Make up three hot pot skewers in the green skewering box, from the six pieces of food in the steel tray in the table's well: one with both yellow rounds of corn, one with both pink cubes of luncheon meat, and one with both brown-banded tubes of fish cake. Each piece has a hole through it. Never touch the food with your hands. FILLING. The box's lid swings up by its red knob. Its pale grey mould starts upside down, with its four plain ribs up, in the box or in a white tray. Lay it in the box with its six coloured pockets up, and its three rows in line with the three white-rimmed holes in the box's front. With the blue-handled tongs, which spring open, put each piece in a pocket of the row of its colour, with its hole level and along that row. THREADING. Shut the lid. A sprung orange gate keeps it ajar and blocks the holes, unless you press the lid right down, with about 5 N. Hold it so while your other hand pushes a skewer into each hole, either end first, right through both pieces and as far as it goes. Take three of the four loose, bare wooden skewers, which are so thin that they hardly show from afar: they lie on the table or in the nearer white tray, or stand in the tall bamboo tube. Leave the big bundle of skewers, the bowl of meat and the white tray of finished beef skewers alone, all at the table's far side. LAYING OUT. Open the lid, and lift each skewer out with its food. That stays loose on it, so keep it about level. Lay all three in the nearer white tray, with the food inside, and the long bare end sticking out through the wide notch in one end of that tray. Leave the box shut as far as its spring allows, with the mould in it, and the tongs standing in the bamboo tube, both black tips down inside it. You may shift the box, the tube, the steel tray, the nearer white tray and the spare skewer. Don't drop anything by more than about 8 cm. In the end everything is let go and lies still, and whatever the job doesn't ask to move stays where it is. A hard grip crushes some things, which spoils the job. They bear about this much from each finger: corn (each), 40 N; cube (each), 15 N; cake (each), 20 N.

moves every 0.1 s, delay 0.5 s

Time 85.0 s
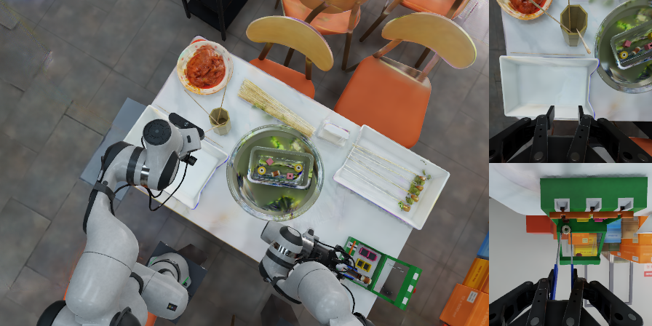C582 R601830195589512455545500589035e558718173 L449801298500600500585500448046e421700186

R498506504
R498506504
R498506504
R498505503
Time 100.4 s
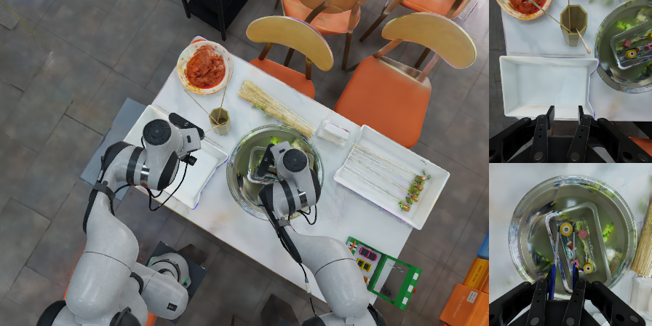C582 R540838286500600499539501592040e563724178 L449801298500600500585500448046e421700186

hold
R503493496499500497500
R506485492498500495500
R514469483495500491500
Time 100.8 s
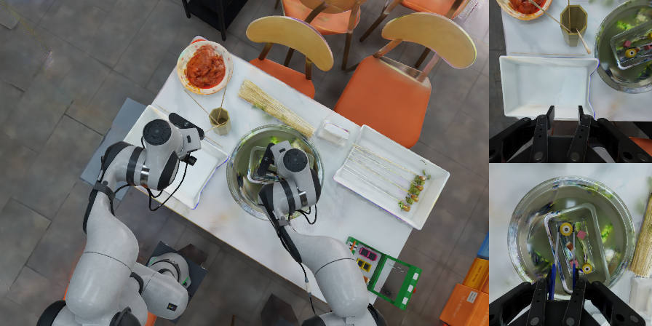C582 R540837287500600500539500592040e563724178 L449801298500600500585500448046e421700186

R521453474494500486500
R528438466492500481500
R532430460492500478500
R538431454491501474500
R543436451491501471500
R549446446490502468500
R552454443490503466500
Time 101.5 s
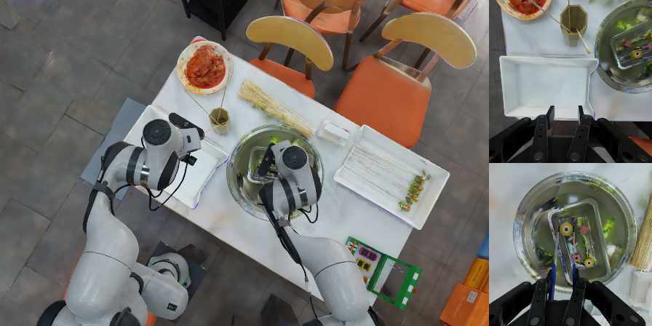C582 R542831283505600495539503592040e562722176 L449801298500600500585500448046e421700186

R554465439489503465500
R556471435489503463500
R557476433489503462500
R558478432489503462500
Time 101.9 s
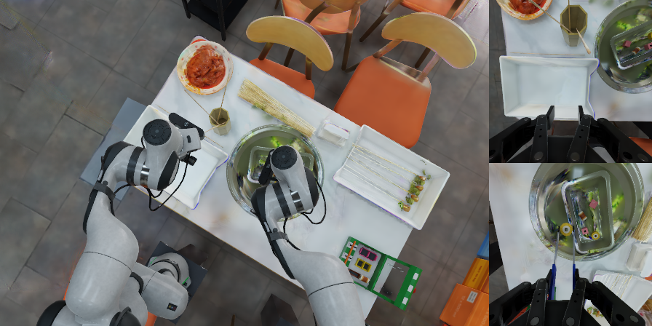C582 R550813271525596484538505592040e556715169 L449801298500600500585500448046e421700186

R558480431489502462500
R558482431489501461500
R557492433490500462500
R554501434490499463500
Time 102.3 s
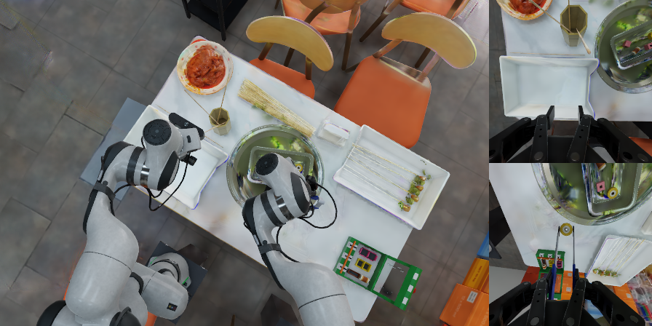C582 R564804255552581471540507591040e552712164 L449801298500600500585500448046e421700186

R550516440491499465500
R546527446492498468500
R540537455493498471500
R536542463493498473500
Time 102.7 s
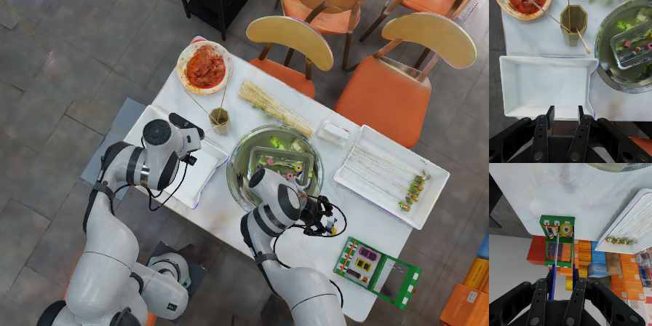C582 R579801237574554459544508589040e550711163 L449801298500600500585500448046e421700186

R528539473495498478500
R523535481497497481500
R516527491499497486500
R511520497501496488500
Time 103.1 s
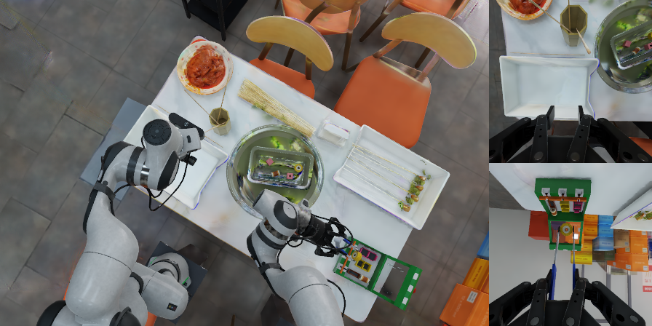C582 R593810216586522453547505588040e551714167 L449801298500600500585500448046e421700186

R508512503502497491500
R506507506503497492500
R506500508503497493500
R506495507503496493500
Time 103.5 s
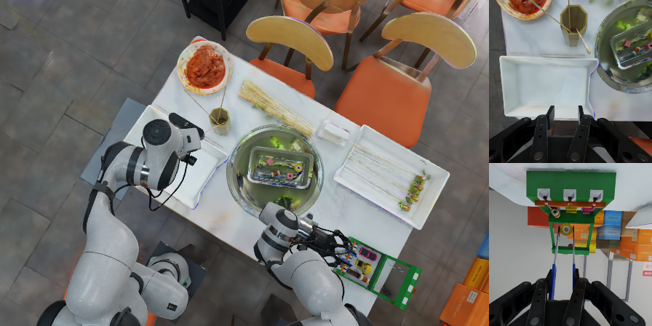C582 R599824208587507452548505588040e553722177 L449801298500600500585500448046e421700186

R506491506503496493500
R506490506503496494500
R506490506503496494500
R507490506503496494500
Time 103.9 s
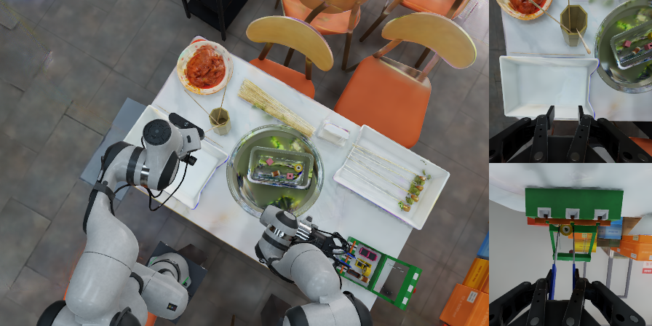C582 R600832206587503452548505587040e554728183 L449801298500600500585500448046e421700186

R505491504503497495500
R504493501502498496500
R502495500
R501497499
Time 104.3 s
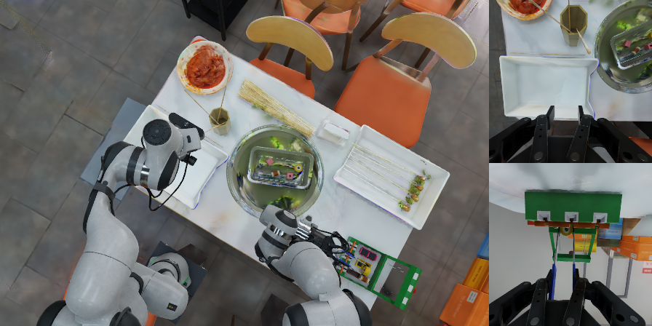C582 R600833207588503452548505588040e554729184 L449801298500600500585500448046e421700186

R501498498
R501499498
R501499498
R501499498
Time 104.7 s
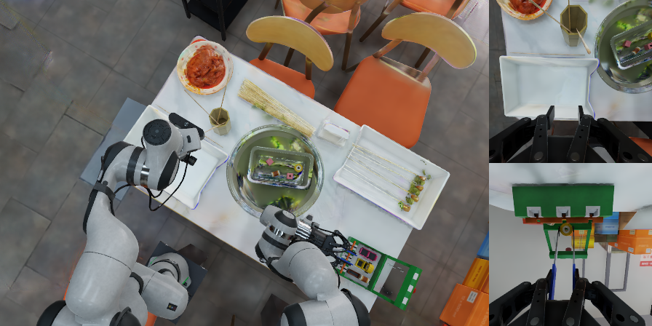C582 R601831208589499454546500589040e553729184 L449801298500600500585500448046e421700186

R500499498
hold
hold
hold
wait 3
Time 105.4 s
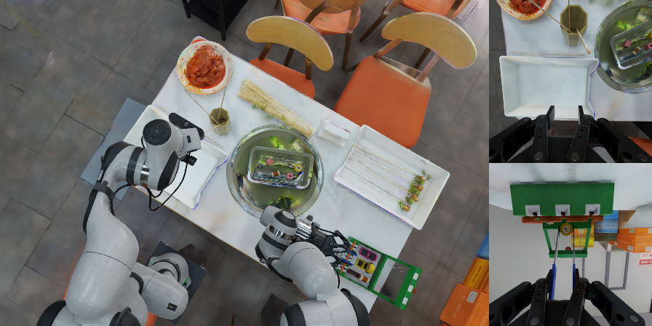C582 R601831208589499454546500589040e552729184 L449801298500600500585500448046e421700186

hold
R500502500
R500502500
R498506502
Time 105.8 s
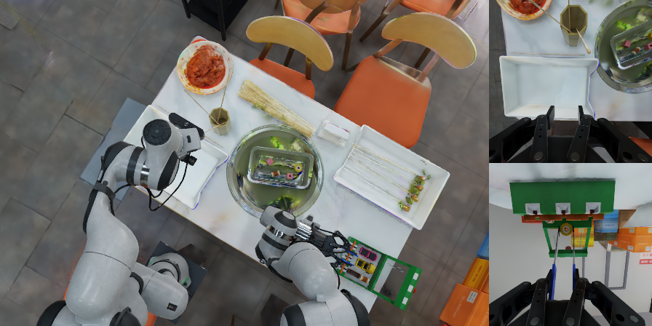C582 R602830208589499455545500589040e552729184 L449801298500600500585500448046e421700186

R497510503
R497509502
R497512502
R497514502
R496516502
R497515502
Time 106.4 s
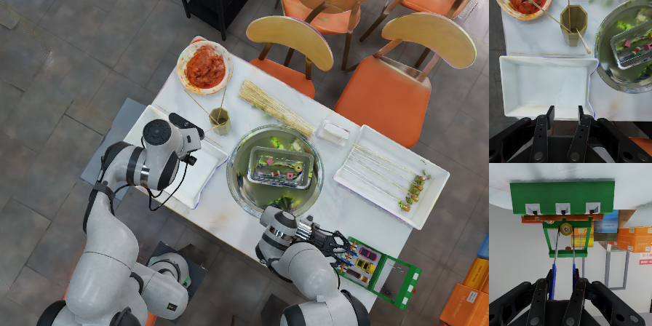C582 R601830208589499455545500589040e552729183 L449801298500600500585500448046e421700186

R497515503
R498516504
R498516504
R498514505
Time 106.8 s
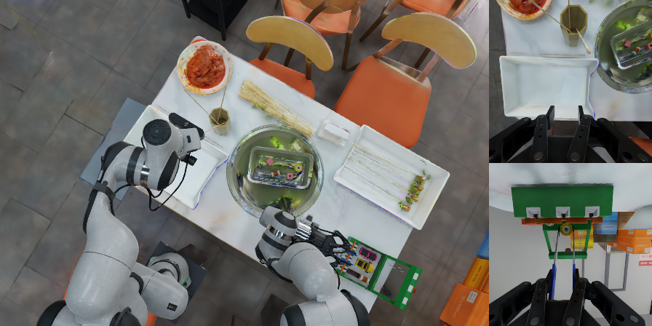C582 R601832208589500455545500589040e552729184 L449801298500600500585500448046e421700186

R499511505
R499510505
R500508505
R500508505
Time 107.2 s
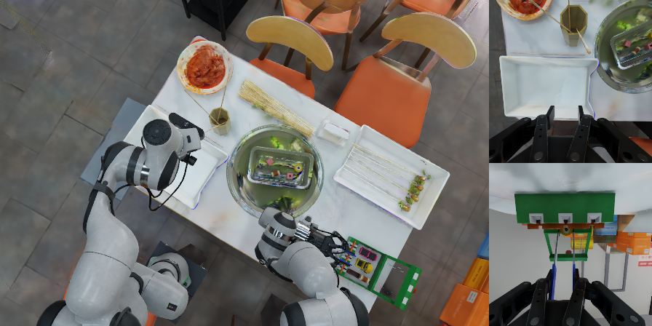C582 R601834208589500455545500589040e552730185 L449801298500600500585500448046e421700186

R500507505
R500507504
R499505503
R499502501
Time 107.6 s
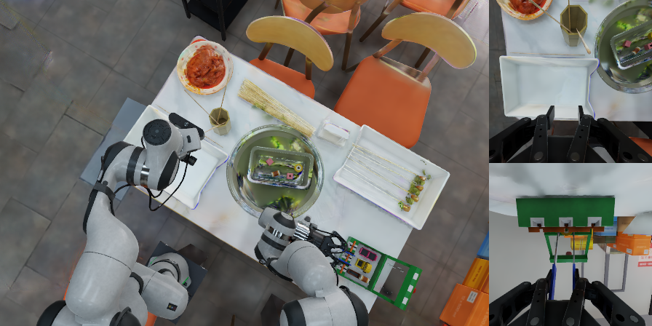C582 R601835208590500455545500590040e552732186 L449801298500600500585500448046e421700186

hold
hold
hold
hold
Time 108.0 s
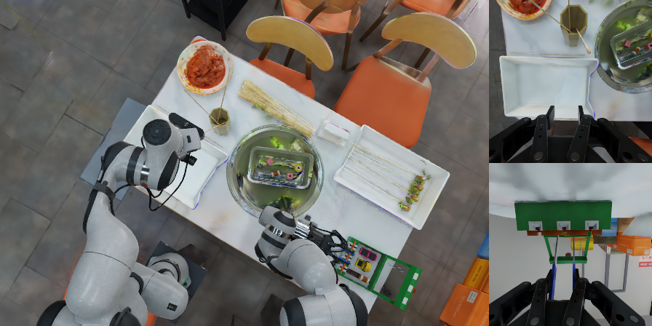C582 R601837209589500455545500589040e552733187 L449801298500600500585500448046e421700186

hold
R500500500500500500506
R500500500500500500505
R500500500500500500505
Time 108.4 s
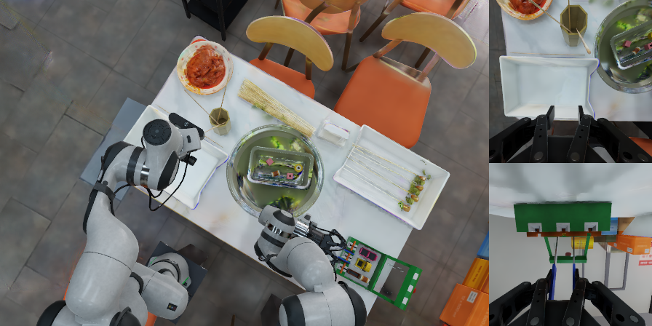C582 R600837209589499455545500589040e552734188 L449801298500600500585500448046e421700186

hold
hold
hold
hold
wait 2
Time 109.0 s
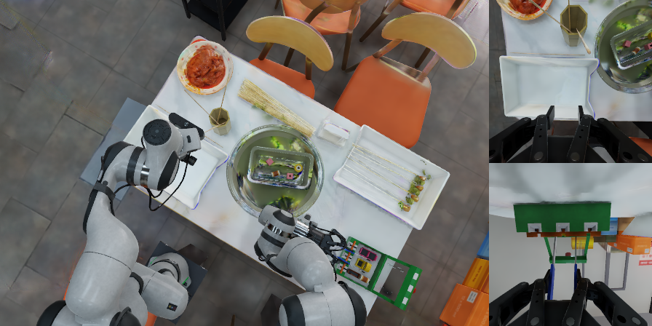C582 R600837209589499455545500589046e552734188 L449801298500600500585500448046e421700186

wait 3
R500490499
R500481499
R498466502499499501494
R496453505499499502494
R486449519498494508495
R477451532497489514500
R467457544496484518500
R463463553496480521500
R461471557495478522500
R462476559495478522500
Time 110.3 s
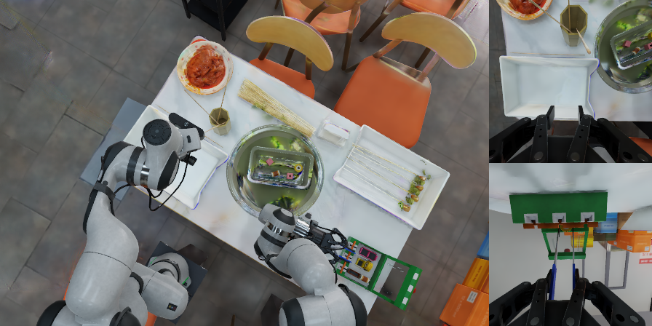C582 R600832211589499455545499589040e551731185 L449801298500600500585500448046e421700186

R463483561495478522500
R463488564495478522500
R463491566495478522500
R463493567495478522500
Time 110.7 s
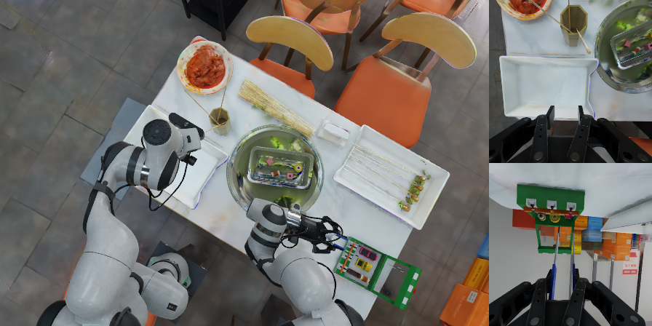C582 R590821225593514467532507594041e548721177 L449801298500600500585500448046e421700186

R463494567495479521500
R463494567495479521500
R462494567496479522500
R461495567495479522500
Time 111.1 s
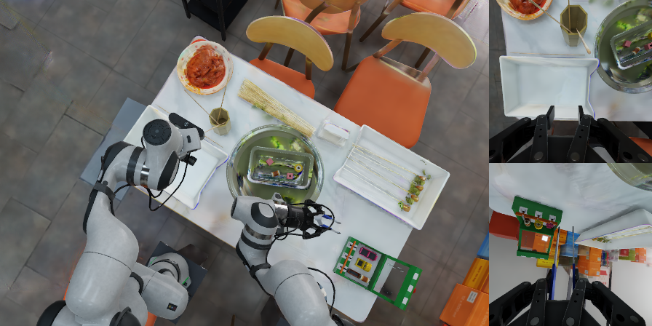C582 R577818244592536487508515599041e546715169 L449801298500600500585500448046e421700186

R460499566495480523500
R459504565494480523500
R458512566494480523500
R457518567494481523500
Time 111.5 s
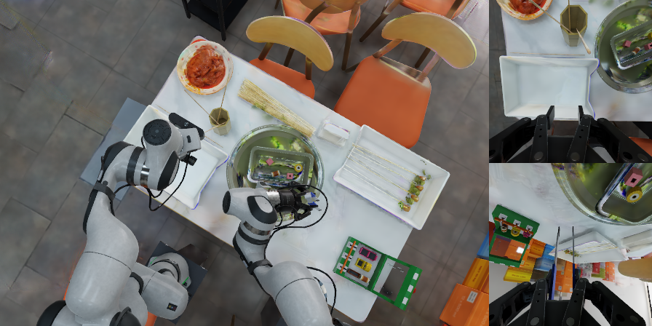C582 R565818264583555505483516597041e547714168 L449801298500600500585500448046e421700186

R459523565494482523500
R460526563494483522500
R468530553495486518500
R475533543496489515500
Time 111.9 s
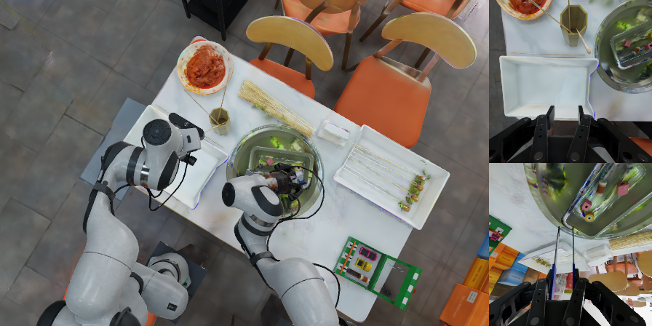C582 R553817283567572520459513590041e549716170 L449801298500600500585500448046e421700186

R483534528497493511500
R488532518498495508500
R493525510498497505500
R496519507499497503500
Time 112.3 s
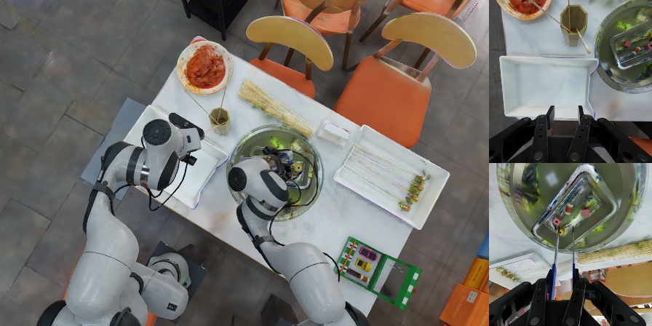C582 R541823300546584528441506580041e552723178 L449801298500600500585500448046e421700186

R499509507
R501502507
R502497507
R502495507
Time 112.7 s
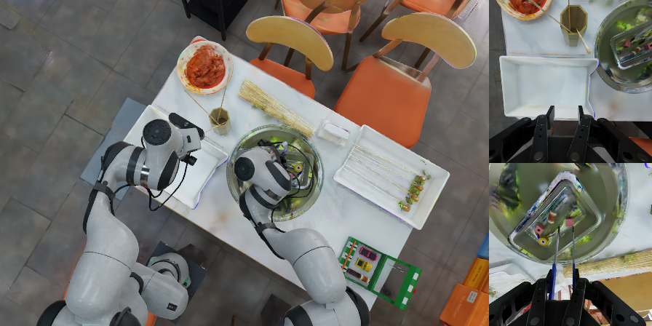C582 R536834308536589529436502576041e554731185 L449801298500600500585500448046e421700186

R502496507
R502496506
R502497505
R501499504
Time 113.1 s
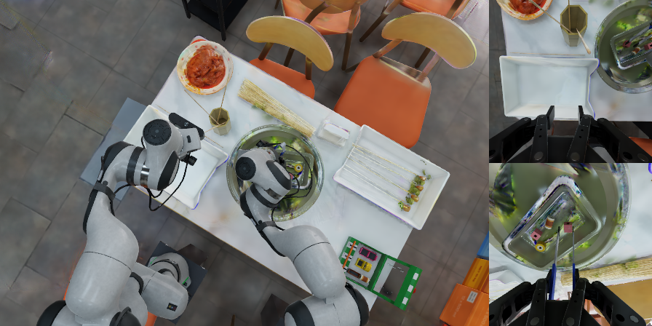C582 R535838308534590528435501576041e555733187 L449801298500600500585500448046e421700186

R501500502
hold
hold
hold
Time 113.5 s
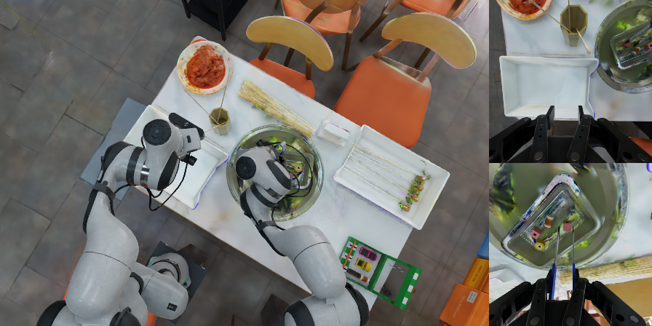C582 R535837309534590529434501575041e555733187 L449801298500600500585500448046e421700186

hold
hold
hold
hold
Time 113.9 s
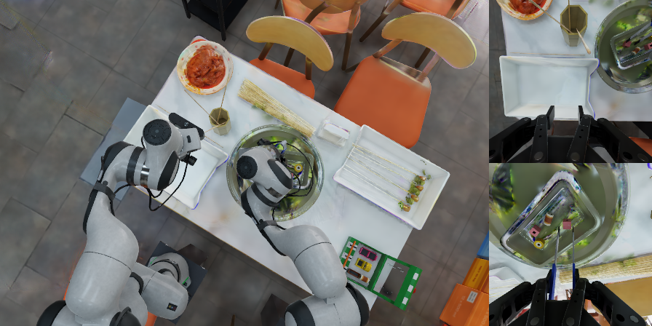C582 R536837310534590529434501575041e555733187 L449801298500600500585500448046e421700186

hold
hold
hold
R501506499
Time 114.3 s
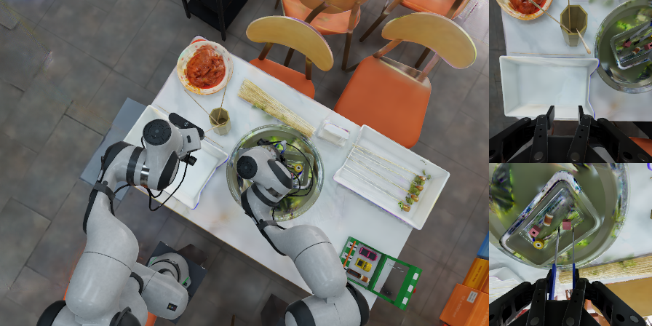C582 R536837310534590529434501575041e555734187 L449801298500600500585500448046e421700186

R502511499500501501500
R502511499
R502512500
R501511500
R500511500
R500509501
R500509501
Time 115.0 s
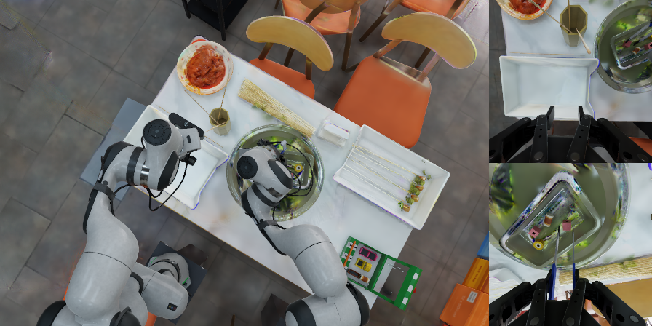C582 R536838309533590529434501575041e555734187 L449801298500600500585500448046e421700186

R501509501
R501509501502502500500
R501506501502502500500
R501504501503502500500
